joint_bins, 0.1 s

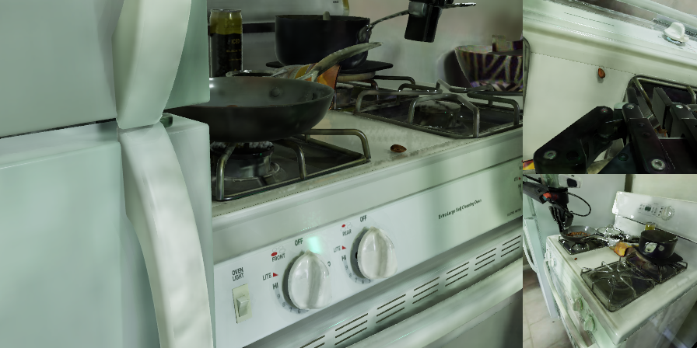R joints 9 -20 14 -141 13 128 3, 420 197 148, 8 13 -99, -19 98 12, 22. Camera 57 775 194, 69 -66 -30, -69 -73 0

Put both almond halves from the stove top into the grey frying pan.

127 136 128 130 123 130 125 64
